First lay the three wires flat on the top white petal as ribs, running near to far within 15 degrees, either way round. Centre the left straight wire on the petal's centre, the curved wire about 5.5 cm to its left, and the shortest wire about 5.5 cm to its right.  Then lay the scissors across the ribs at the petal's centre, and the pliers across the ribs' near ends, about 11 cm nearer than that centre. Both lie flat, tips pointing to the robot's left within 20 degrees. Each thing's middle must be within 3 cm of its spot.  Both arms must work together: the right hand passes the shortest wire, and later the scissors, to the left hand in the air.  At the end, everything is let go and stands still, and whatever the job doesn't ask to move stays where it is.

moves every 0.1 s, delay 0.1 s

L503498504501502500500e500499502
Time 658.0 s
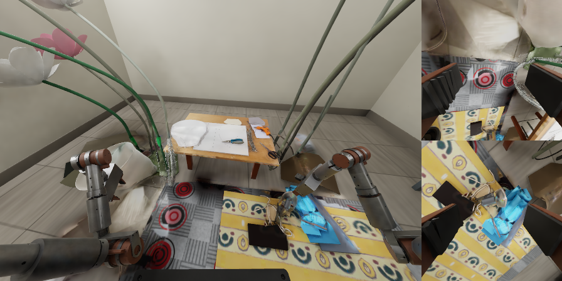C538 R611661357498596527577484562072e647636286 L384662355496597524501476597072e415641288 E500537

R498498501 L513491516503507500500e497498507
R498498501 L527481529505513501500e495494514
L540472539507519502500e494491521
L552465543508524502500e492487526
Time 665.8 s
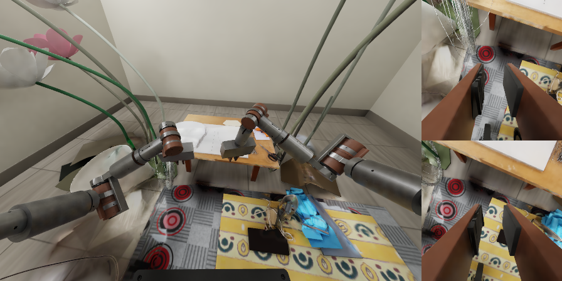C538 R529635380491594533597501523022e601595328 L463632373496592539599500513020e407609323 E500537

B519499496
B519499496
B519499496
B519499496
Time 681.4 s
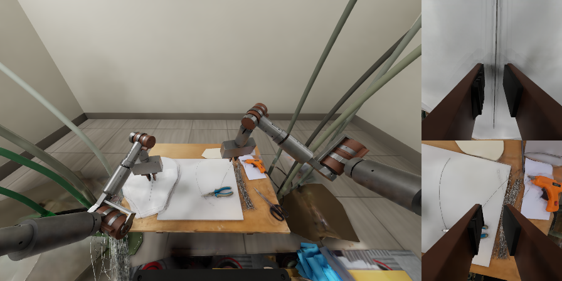C538 R530636384491594533597501524022e603595333 L420669377499600501599500517020e407629308 E500537

L500488500
L500487501
L500492501
L500497501
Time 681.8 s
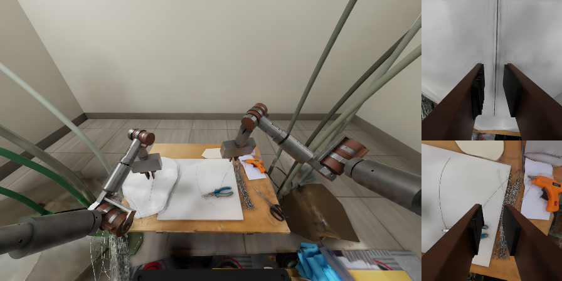C538 R530636384491594533597501524022e603595333 L420665377499600502599501517020e407628309 E500537

hold
hold
L504500500e501500500
L515500502e503498502
L529499504501499499500e505495504
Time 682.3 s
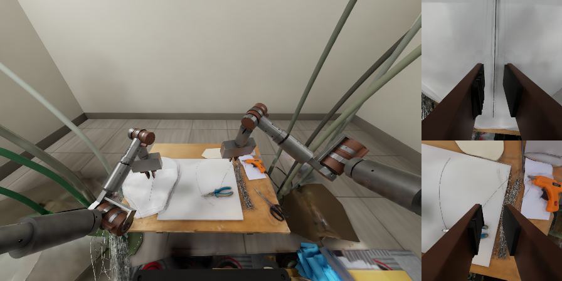C538 R530636384491594533597501524022e603595333 L421664377499600502598501518020e407628310 E500537

L542498504502498498500e508493506
L551498501501497498500e511491507
L558499498500497499500e514489509
L563500494500496499500e515487509
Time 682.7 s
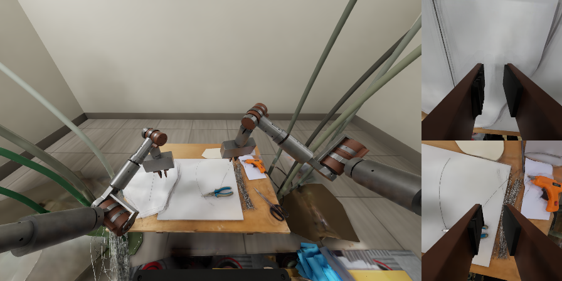C538 R530636384491594533597501524022e603595333 L443664379502600503597498523020e412624313 E500537

L564501489500495499500e515487509
L561502484500495500500e516486508
L556504481500494501500e516486507
L550506479499493501500e516486507
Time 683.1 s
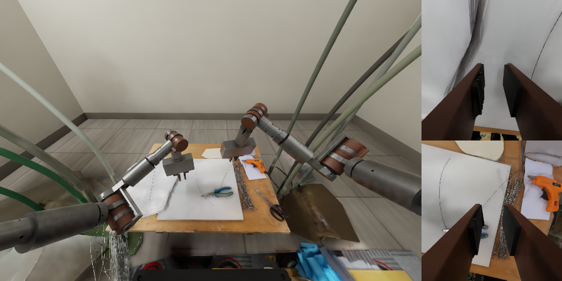C538 R530636384491594533597501524022e603595333 L470665373502600503595497532020e418618317 E500537

L542507478499493502500e515487506
L534506480499494502500e514488505
L526506483499495502500e511490503
L518505488500495501500e508493502
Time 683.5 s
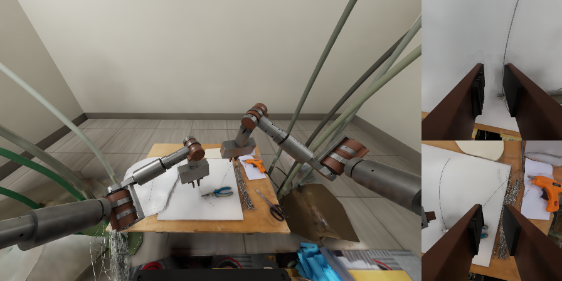C538 R530636384491594533597501524022e603595333 L484668365500600501591499541020e423614319 E500537

L510503493e504496501
L503501497e502498501
hold
hold
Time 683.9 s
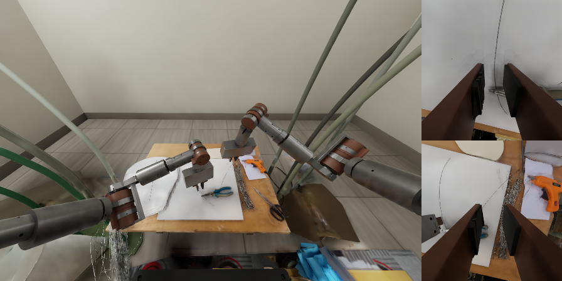C538 R530636384491594533597501524022e603595333 L488669363500600501590499544020e425612319 E500537

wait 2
L500504500
L500508500
L500510500
L500510500e498497503
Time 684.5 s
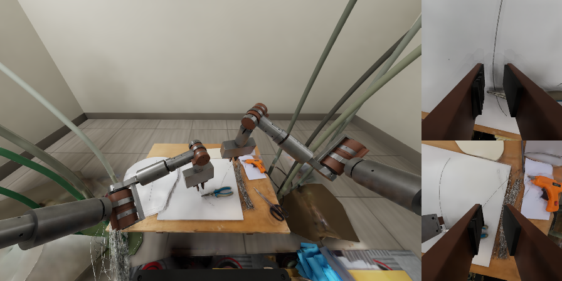C538 R530636384491594533597501524022e603595333 L488670363500600502590499544020e425612319 E500537

L500508500e497496504
L498507500
L500504500
L499503500
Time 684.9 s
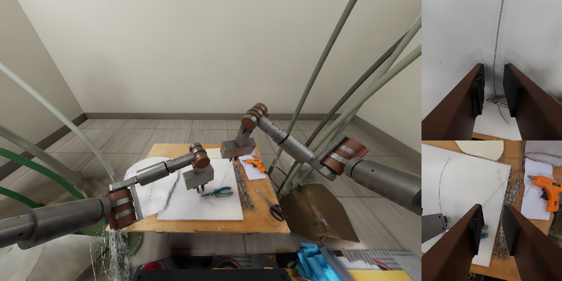C538 R530636384491594533597501524022e603595333 L488673363500600501590499544020e424612320 E500537

L500502500
L500502500
L500502500500500501480
L500501500500500501480
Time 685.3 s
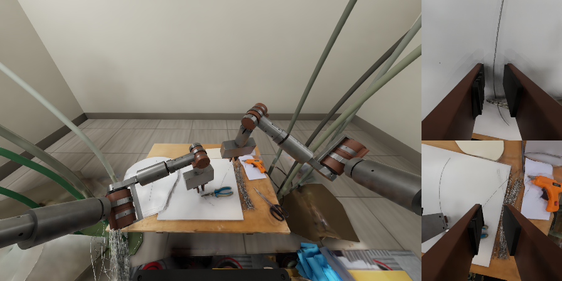C538 R530636384491594533597501524022e603595333 L488673363500600502590499544011e424612320 E500537

L500500500 B500500500
L500500500
L498507498
L499503499
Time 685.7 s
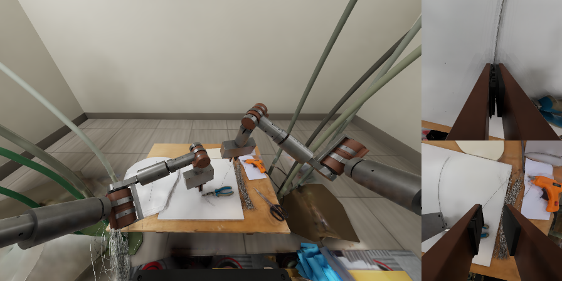C538 R530636384491594533597501524022e603595333 L488673363499600502590500544002e424612320 E500537

hold
hold
L500500500500500499499
L501499501
hold
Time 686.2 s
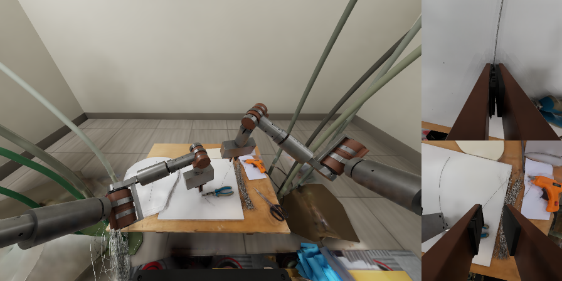C538 R530636384491594533597501524022e603595333 L488673363500600502590500544002e424612320 E500537

L496499498
L491500496
L490501495
L490500495
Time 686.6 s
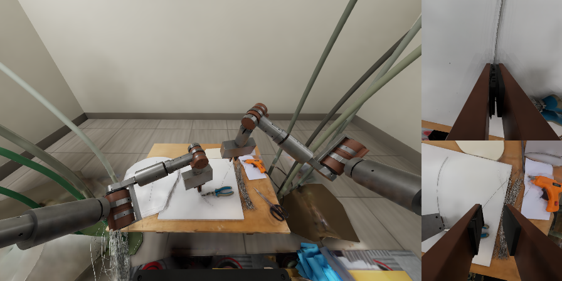C538 R530636384491594533597501524022e603595333 L487673362500600502590499544002e422613319 E500537

L493500497
L494500498
L494500497
L493501497
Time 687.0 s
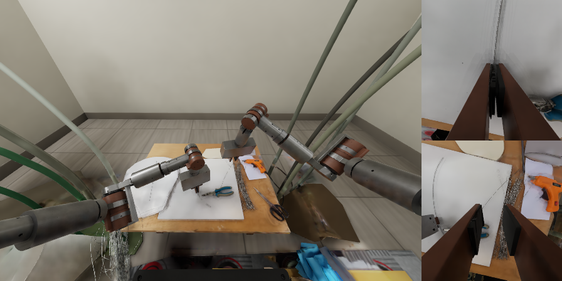C538 R530636384491594533597501524022e603595333 L483673361500600502590499544002e419615319 E500537

L496501497
L497494498
L497488499
L498492500
